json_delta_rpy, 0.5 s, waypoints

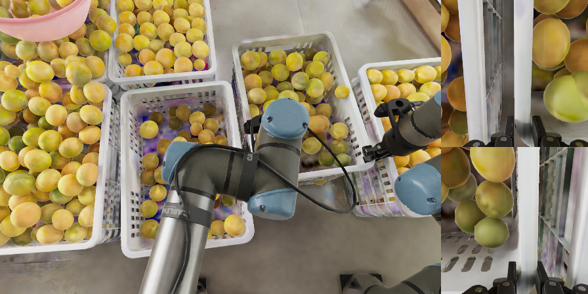R 424 -259 272, -10 -1 -100, 12 -99 0, 21. L 382 71 281, -10 -2 -99, 13 -99 1, 21. Camera 256 190 958, 29 -1 -96, -2 -100 1

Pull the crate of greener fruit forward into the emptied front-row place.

{"right": {"position": {"x": -2.6, "y": -0.7, "z": 0.1}, "rotation": {"roll": -0.1, "pitch": 0.2, "yaw": 0.1}}, "left": {"position": {"x": -2.9, "y": -0.9, "z": -0.3}, "rotation": {"roll": 0.0, "pitch": -0.2, "yaw": 0.0}}}
